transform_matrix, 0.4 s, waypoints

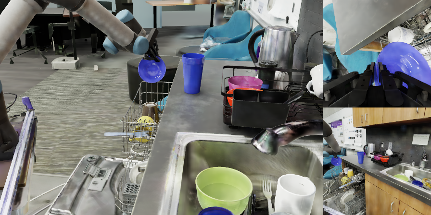R 684 507 745, 61 24 -76, -54 -57 -62, 7. Camera 260 -987 1146, 26 88 -40, 96 -29 0
matrix: 0.583 -0.540 0.608 0.684 -0.783 -0.573 0.241 0.507 0.218 -0.616 -0.757 0.745; gripper: 0.007

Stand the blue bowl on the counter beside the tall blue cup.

matrix: 0.686 -0.454 0.569 0.702 -0.582 -0.812 0.054 0.484 0.437 -0.368 -0.821 0.775; gripper: 0.000
